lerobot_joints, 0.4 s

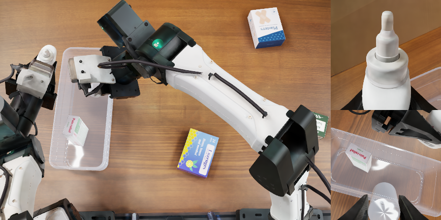R joints 48 116 111 -55 -26 -52, 286 167 222, -2 63 -78, 97 20 14, 29. L joints 22 68 20 36 36 26, 349 290 204, 96 -23 -16, -27 -91 -33, 35. Camera 6 38 904, 31 -2 -95, -2 -100 1
{"right_j1.pos": 48.4, "right_j2.pos": 116.3, "right_j3.pos": 111.0, "right_j4.pos": -54.7, "right_j5.pos": -25.7, "right_j6.pos": -51.5, "right_grip.pos": 31, "left_j1.pos": 22.4, "left_j2.pos": 67.6, "left_j3.pos": 19.9, "left_j4.pos": 36.1, "left_j5.pos": 35.9, "left_j6.pos": 26.3, "left_grip.pos": 37}

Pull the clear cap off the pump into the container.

{"right_j1.pos": 52.0, "right_j2.pos": 132.2, "right_j3.pos": 129.9, "right_j4.pos": -60.3, "right_j5.pos": -22.3, "right_j6.pos": -40.0, "right_grip.pos": 25, "left_j1.pos": 31.6, "left_j2.pos": 82.7, "left_j3.pos": 25.2, "left_j4.pos": 44.1, "left_j5.pos": 53.1, "left_j6.pos": 26.8, "left_grip.pos": 31}
